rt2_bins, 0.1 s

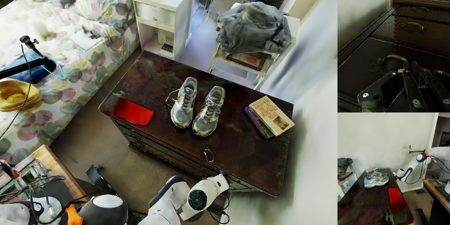R 613 -460 -230, 53 -20 -83, -26 89 -38, 12. Camera 378 -298 709, 35 30 -89, 66 -75 1

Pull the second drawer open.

0 120 126 128 128 128 128 255
